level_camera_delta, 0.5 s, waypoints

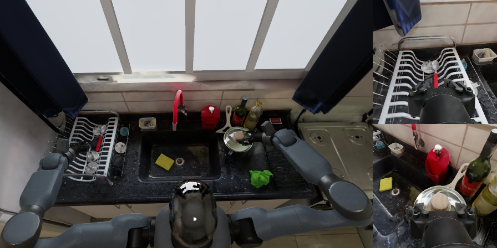R 322 1053 590, -43 77 48, 74 0 67, 85. L -555 1060 556, 6 69 72, 100 0 -9, 32. Camera 1232, 0 84 54, 100 0 0

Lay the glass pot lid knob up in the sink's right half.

R492516511500500499497 L500500500
